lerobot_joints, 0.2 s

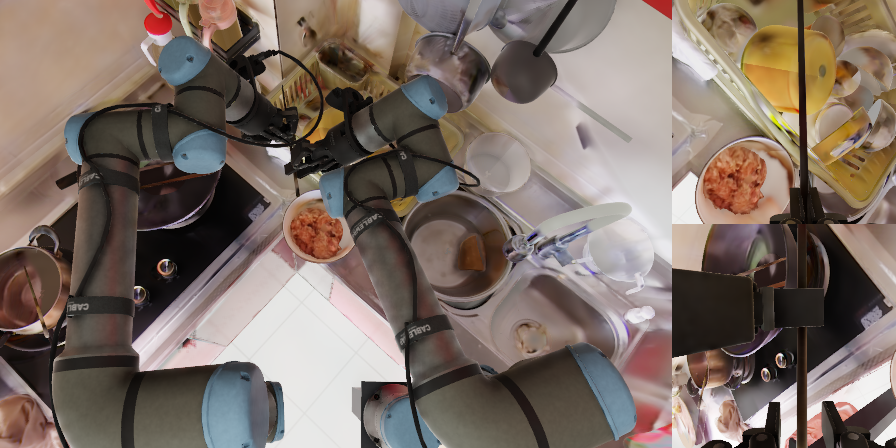R joints -69 -93 -99 -69 136 14, 483 16 345, -13 71 -69, 12 -68 -72, 30. L joints -83 -94 -88 -88 62 -3, 553 32 342, 8 -47 -88, 16 -86 48, 6. Camera 103 -34 1216, 30 -4 -95, 2 -100 4
{"right_j1.pos": -69.0, "right_j2.pos": -93.3, "right_j3.pos": -98.8, "right_j4.pos": -68.6, "right_j5.pos": 136.2, "right_j6.pos": 14.1, "right_grip.pos": 34, "left_j1.pos": -83.3, "left_j2.pos": -94.3, "left_j3.pos": -88.1, "left_j4.pos": -87.6, "left_j5.pos": 62.0, "left_j6.pos": -3.3, "left_grip.pos": 7}

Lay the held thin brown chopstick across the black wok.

{"right_j1.pos": -69.0, "right_j2.pos": -93.3, "right_j3.pos": -98.9, "right_j4.pos": -68.4, "right_j5.pos": 136.2, "right_j6.pos": 14.1, "right_grip.pos": 46, "left_j1.pos": -83.3, "left_j2.pos": -94.3, "left_j3.pos": -88.1, "left_j4.pos": -87.6, "left_j5.pos": 62.0, "left_j6.pos": -3.3, "left_grip.pos": 0}
